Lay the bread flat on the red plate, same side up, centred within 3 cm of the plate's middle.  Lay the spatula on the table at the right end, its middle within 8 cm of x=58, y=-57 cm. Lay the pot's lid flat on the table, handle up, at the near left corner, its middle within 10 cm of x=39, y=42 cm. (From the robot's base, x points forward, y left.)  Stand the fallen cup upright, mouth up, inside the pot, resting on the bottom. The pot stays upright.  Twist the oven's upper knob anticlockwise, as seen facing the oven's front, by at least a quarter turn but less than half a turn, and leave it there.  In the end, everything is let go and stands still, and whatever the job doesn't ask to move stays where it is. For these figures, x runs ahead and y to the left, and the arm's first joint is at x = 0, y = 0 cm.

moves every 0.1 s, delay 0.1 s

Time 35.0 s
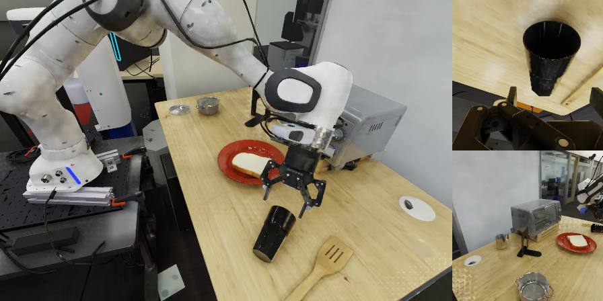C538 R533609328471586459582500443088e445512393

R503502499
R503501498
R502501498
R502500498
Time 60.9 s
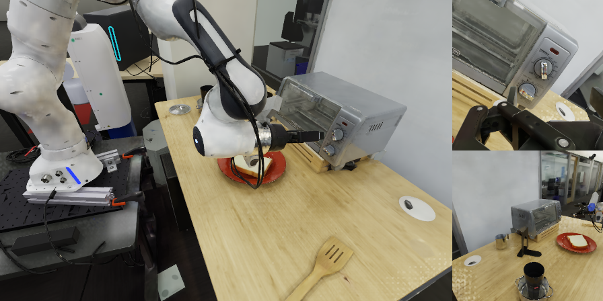C538 R564585377591520535540447425088e430490396

hold
hold
hold
hold
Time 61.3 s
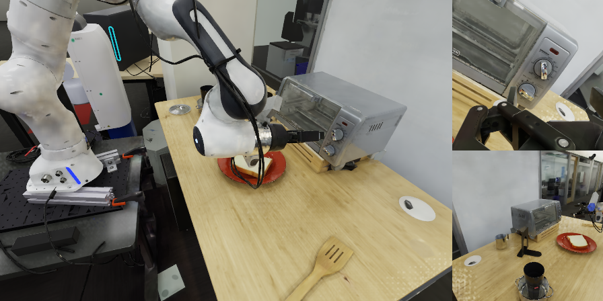C538 R565585377592520535540447425088e430490396

done
